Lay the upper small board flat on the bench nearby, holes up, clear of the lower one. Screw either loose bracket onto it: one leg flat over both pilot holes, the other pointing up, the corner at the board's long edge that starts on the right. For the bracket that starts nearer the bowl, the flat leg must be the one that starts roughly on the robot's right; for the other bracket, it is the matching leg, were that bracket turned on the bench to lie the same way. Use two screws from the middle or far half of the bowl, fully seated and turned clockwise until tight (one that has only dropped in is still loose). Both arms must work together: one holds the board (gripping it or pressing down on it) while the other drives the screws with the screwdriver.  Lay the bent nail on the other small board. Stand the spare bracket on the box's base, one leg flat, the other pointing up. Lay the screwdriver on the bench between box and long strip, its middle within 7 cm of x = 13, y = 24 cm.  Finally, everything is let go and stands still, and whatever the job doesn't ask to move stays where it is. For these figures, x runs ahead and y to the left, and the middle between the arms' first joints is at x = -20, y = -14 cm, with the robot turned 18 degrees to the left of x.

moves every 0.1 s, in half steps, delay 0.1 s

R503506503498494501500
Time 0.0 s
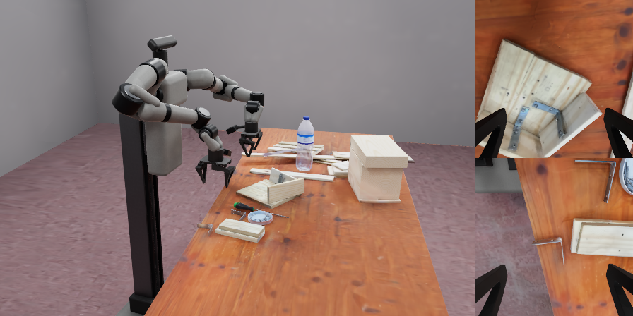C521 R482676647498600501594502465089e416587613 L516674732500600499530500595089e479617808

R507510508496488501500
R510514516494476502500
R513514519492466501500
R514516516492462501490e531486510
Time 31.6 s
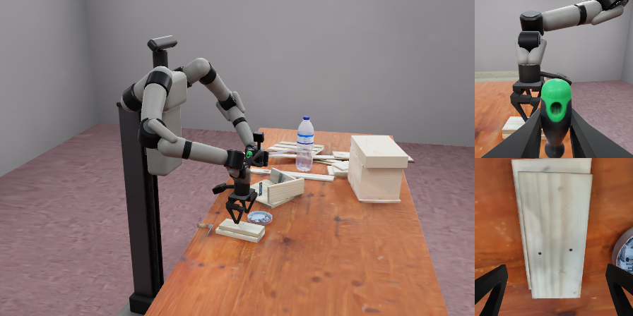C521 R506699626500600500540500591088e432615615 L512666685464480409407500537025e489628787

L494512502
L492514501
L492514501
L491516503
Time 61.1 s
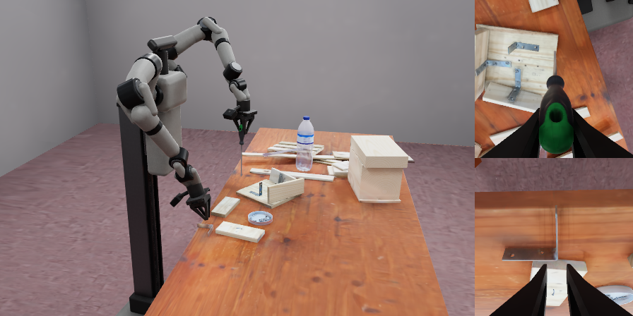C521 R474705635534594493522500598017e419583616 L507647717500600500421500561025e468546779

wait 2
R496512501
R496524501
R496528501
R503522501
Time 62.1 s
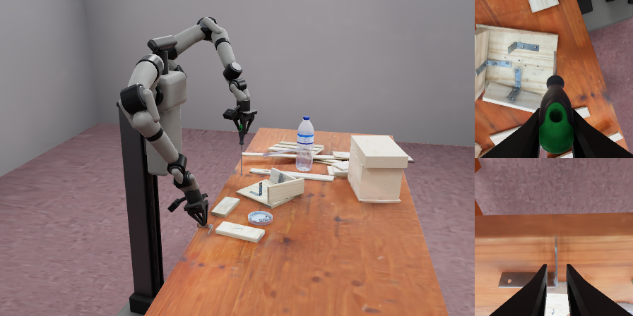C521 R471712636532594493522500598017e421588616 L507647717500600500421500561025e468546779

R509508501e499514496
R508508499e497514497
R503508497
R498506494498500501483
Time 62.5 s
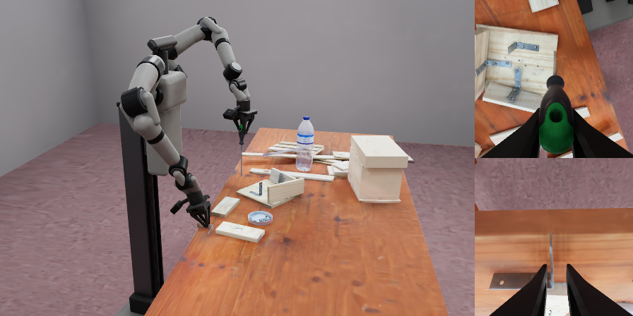C521 R474713636534594494521499598017e421590615 L507647717500600500421500561025e468546779

R499502498498498501483
R502500495498498501495
R504500494
R502500495
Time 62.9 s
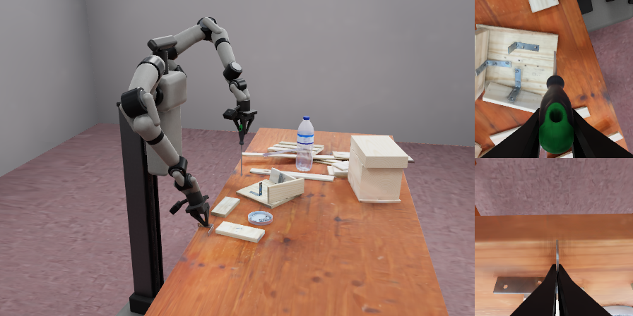C521 R473713637534594494521499598001e421590615 L507647717500600500421500561025e468546779

R500500494
hold
hold
hold
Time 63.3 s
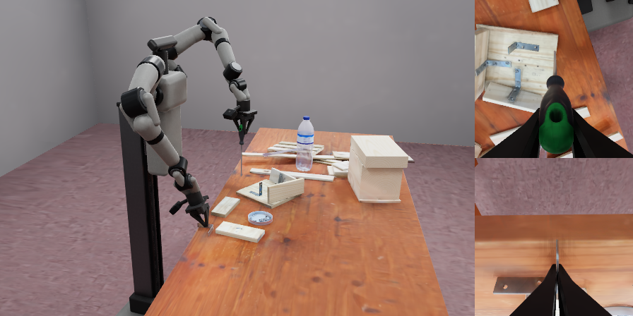C521 R473713636534594493520500598001e421590615 L507647717500600500421500561025e468546779

hold
R503490503501504502499
R507478508502508506499
R507476514505516515499
R518470515506524517499
R522474515507528519499
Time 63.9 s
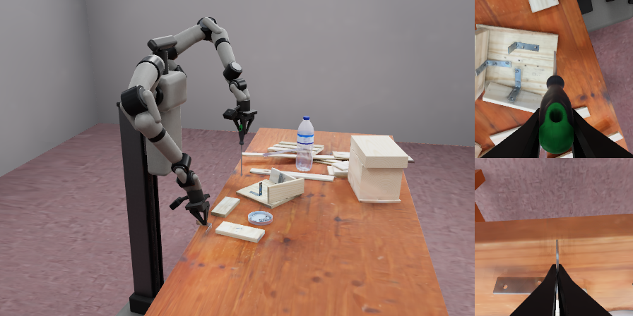C521 R472711637524597492529500596001e421588615 L507647717500600500421500561025e468546779

R514482521510528522499
R515486524512526523499
R517486524512526521499
R518488521514528521499
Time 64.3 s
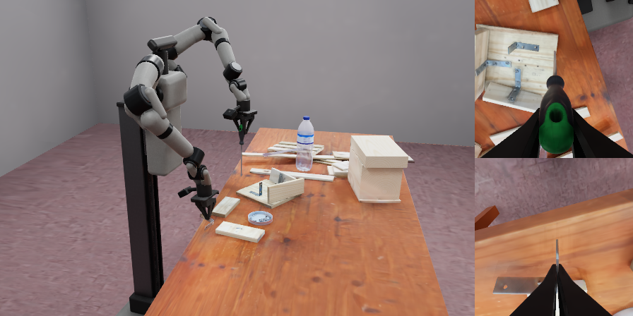C521 R475707640507600496548500588001e424588615 L507647717500600500421500561025e468546779

R514490527516528520499
R515490524516528520499
R511492530518526521499
R516492528519526519499
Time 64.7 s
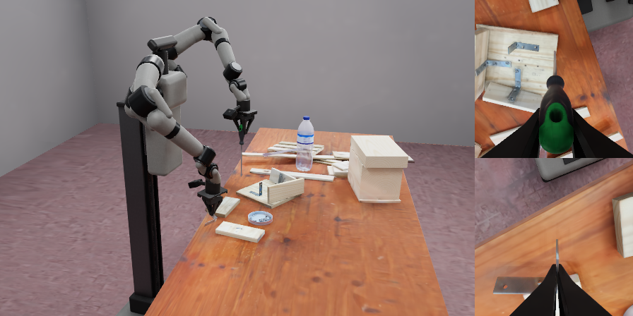C521 R478704644491599508567500574001e428590616 L507647717500600500421500561025e468546779

R517492530519526517499
R514494529519528517499
R513494531521528518499
R515494531522528515499
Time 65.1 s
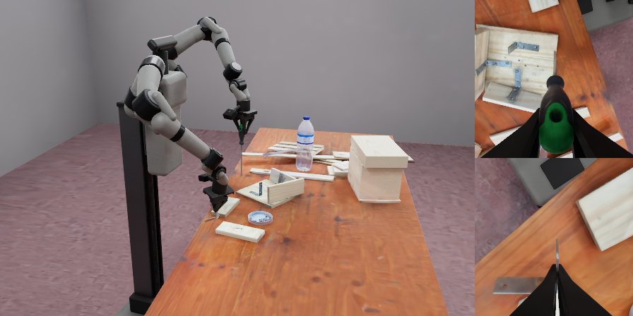C521 R482703648482595524581500559001e431593616 L507647717500600500421500561025e468546779

R516494533524526513499
R515494531524526513499
R515496531524528513499
R515496531526528512499
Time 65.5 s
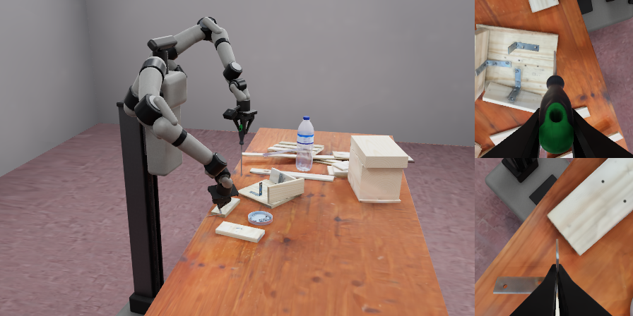C521 R485701652481589541590500543001e432597616 L507647717500600500421500561025e468546779

R515496531527526510499
R515496531526528508499
R515496531526528508499
R516496526527528505499
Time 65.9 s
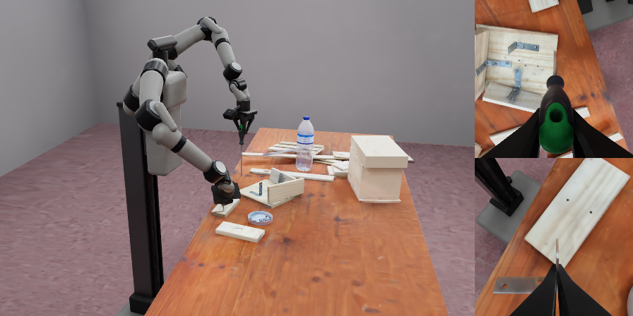C521 R488700658486577562598500522001e432602615 L507647717500600500421500561025e468546779

R517496524527530503499
R515496524527530503499
R514498521526530501499
R514500516527530499499
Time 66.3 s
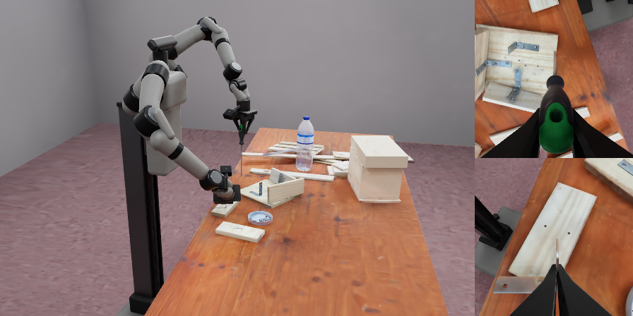C521 R492699663498564577600500503001e430607615 L507647717500600500421500561025e468546779

R514500516527532499499
R512500515527532499499
R510498511525528498499
R506500506514520497499
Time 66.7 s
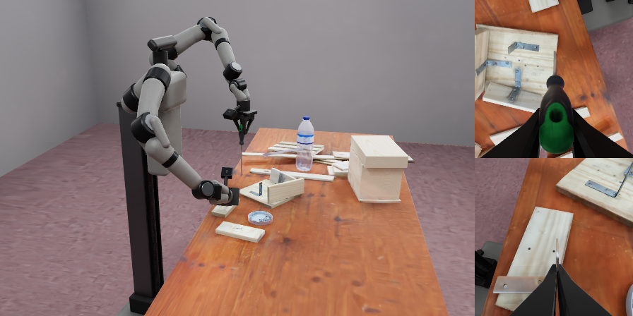C521 R494699667515548586598500483001e428612615 L507647717500600500421500561025e468546779

R508502504512518498499
R508498506516520497499
R508500510518520496499
R505504507514516497499
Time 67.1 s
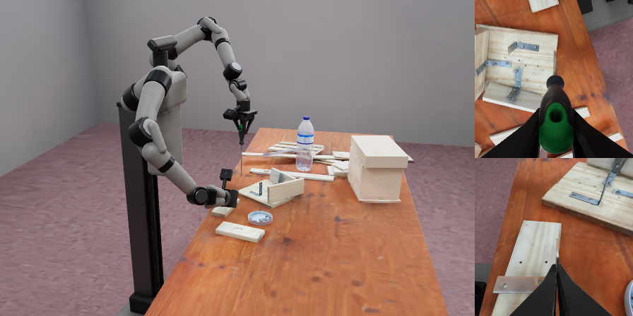C521 R495699668526539588596500472001e426615615 L507647717500600500421500561025e468546779

R508502506511516496499
R510500505508510497499
R506500504504504499499
R507496502
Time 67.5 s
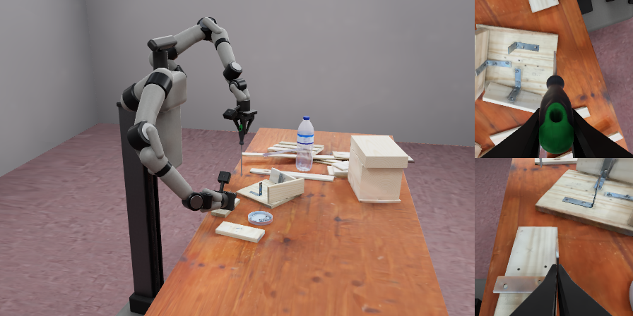C521 R495700668532535588594501466001e425618616 L507647717500600500421500561025e468546779

R508494504
R506494504
R506494504
R505496502
R504498501
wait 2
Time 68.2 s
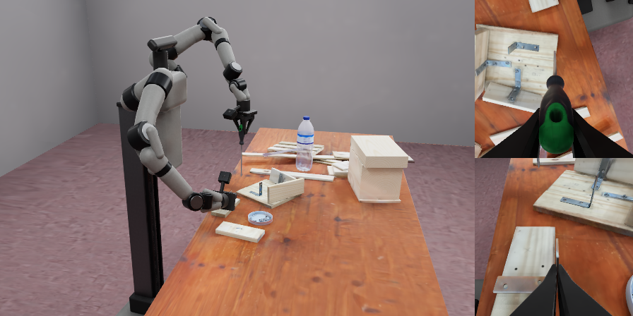C521 R496700668533535588594500465001e425619616 L507647717500600500421500561025e468546779

hold
R505508515
R509512526
R507510527
R503512520
R502514518
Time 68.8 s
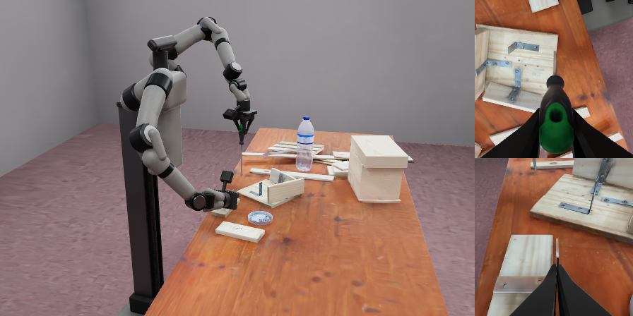C521 R498700672534533588593500464001e426620617 L507647717500600500421500561025e468546779

R501512521
R501510515
R500510511
R498510505
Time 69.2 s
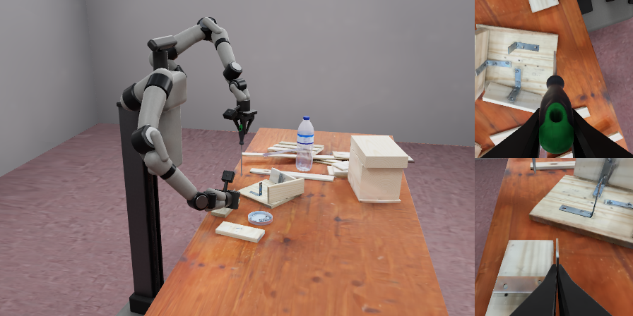C521 R499702676534533588594500465001e427622618 L507647717500600500421500561025e468546779

R496506501
R492510496
R492512494
R492514496
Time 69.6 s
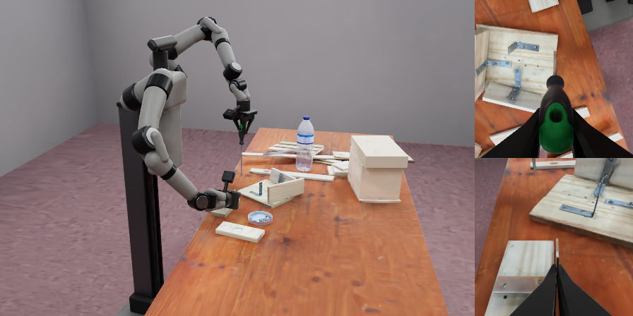C521 R499702676534533588593500464001e427622618 L507647717500600500421500561025e468546779

R496512499
R496508501
R496506501
R496506499
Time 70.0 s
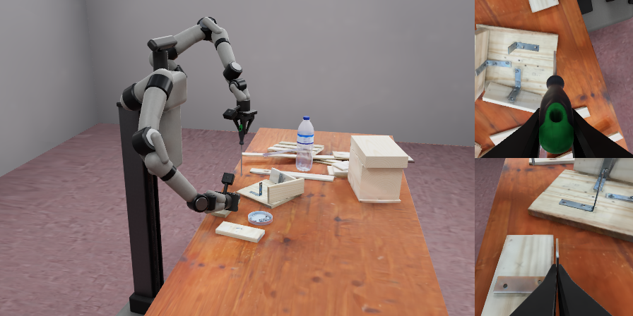C521 R499704676534534588593500464001e427623618 L507647717500600500421500561025e468546779

R496504499
R494504500
R494504500
R494504500
R494504500
R494504500
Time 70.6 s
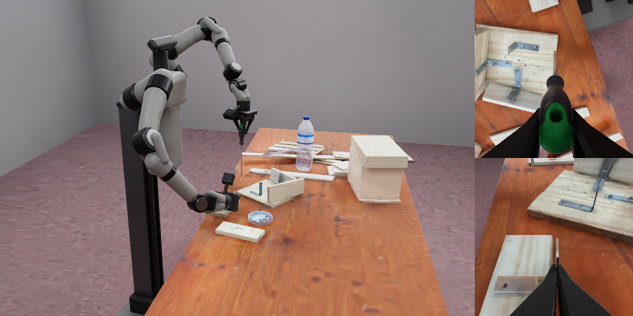C521 R499704676534534588593500464001e427623618 L507647717500600500421500561025e468546779

R496504499
hold
R496502499
R496502499
hold
R497492499
R495486498
R497488492
R501492496
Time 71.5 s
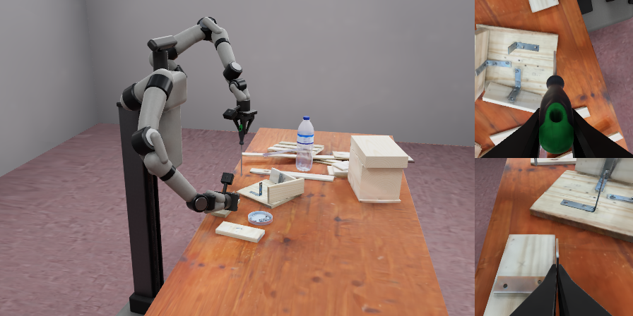C521 R498704675533534588594500465001e427623618 L507647717500600500421500561025e468546779

R505496496
R502498495
R502500495
R503502497
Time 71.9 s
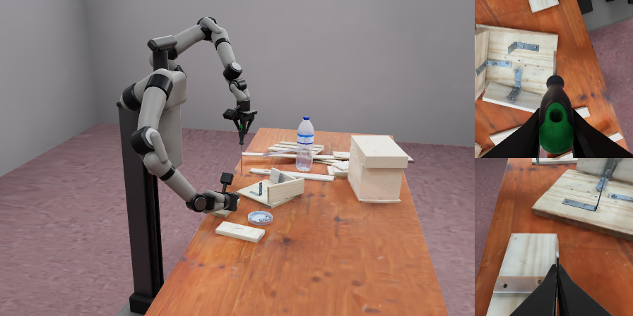C521 R498704675533534588594500465001e427623618 L507647717500600500421500561025e468546779

R504502499
R502504499
hold
hold
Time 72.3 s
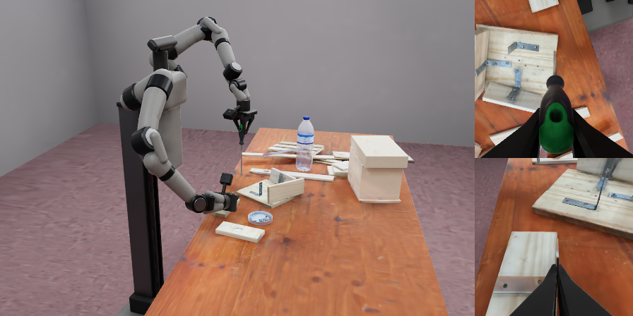C521 R497704675533534588594500465001e427623618 L507647717500600500421500561025e468546779

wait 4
R504494501
R509484501
R509484501
R508490497
R504494494
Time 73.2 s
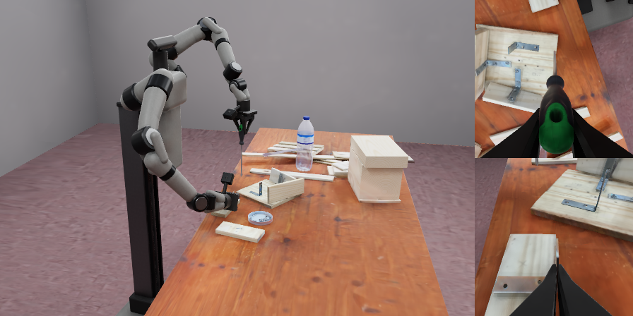C521 R498704675533534588594500465001e427623618 L507647717500600500421500561025e468546779

R502498493
R502498495
R503500497
R501500497
R501502497
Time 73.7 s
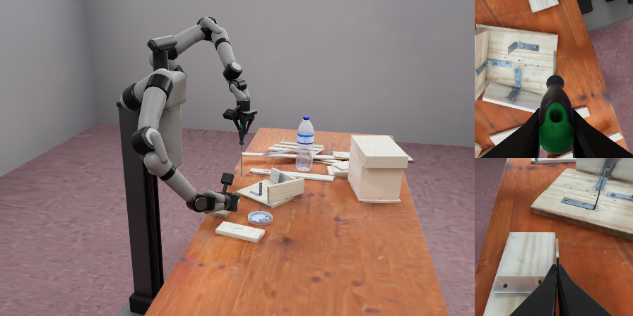C521 R498704675533534588594500465001e427623618 L507647717500600500421500561025e468546779

hold
hold
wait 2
R501500497500502500517
R502500499500502500517
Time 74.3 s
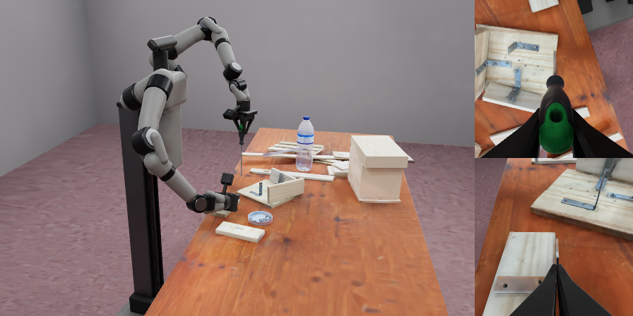C521 R498704675533534588594500465004e427623618 L507647717500600500421500561025e468546779

R502498499500502500513
R502496499
hold
hold
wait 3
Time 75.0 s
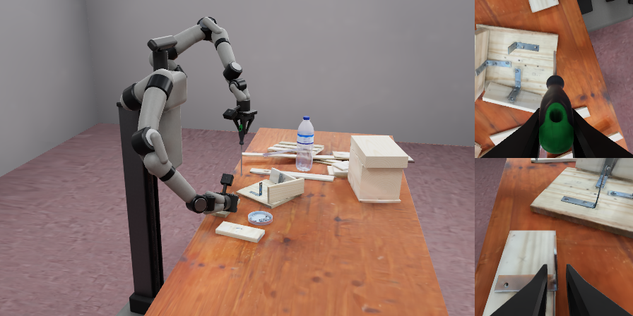C521 R498705675533534588594500465017e427623618 L507647717500600500421500561025e468546779

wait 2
R495494487500498500500
R492486471498496501500
R487488464491484503500
R494484464484474503500
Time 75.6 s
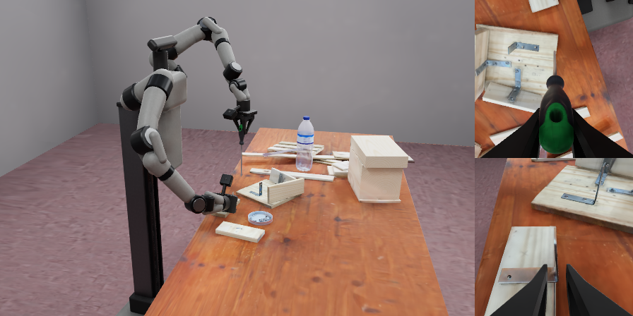C521 R496704671530536588595501468017e427621617 L507647717500600500421500561025e468546779

R504486475482468502500
R506494481478466504500
R507496491478466504500
R509494497479464501500
